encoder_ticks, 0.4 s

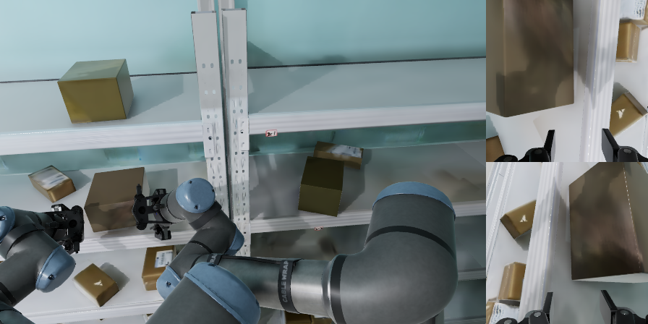R joints -25 -107 -98 -19 80 -54, 480 290 57, 46 56 -69, 74 18 65, 48. L joints -28 -62 -130 -52 55 133, 424 494 57, 66 4 -75, -73 -18 -65, 47. Camera -181 -5 696, 83 4 -55, 3 -100 -2
1758,832,934,1827,2955,1439,48,1732,1337,563,1452,2678,3561,47

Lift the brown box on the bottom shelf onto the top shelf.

1740,803,973,1820,2968,1426,47,1691,1285,583,1508,2696,3517,46
